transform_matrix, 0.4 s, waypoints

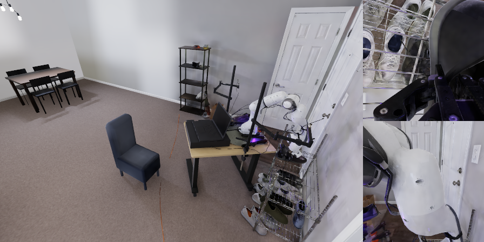R 288 -325 -118, 19 33 -93, 34 87 37, 13. Camera -1028 -1585 1211, 9 85 -52, 99 -11 0
matrix: -0.923 0.335 0.189 0.288 0.381 0.865 0.325 -0.325 -0.054 0.372 -0.927 -0.118; gripper: 0.013

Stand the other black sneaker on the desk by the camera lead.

matrix: -0.925 0.333 0.184 0.290 0.377 0.866 0.329 -0.324 -0.050 0.373 -0.926 -0.054; gripper: 0.000
